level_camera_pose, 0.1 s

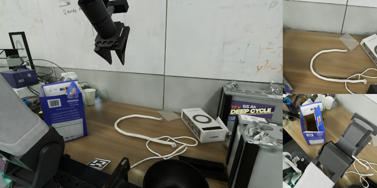R -90 55 497, 24 68 70, 94 2 -34, 48. Camera 419, -1 34 94, 100 2 0
R478514374524568570594502466048

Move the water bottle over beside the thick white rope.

R460514376509577563599501484046
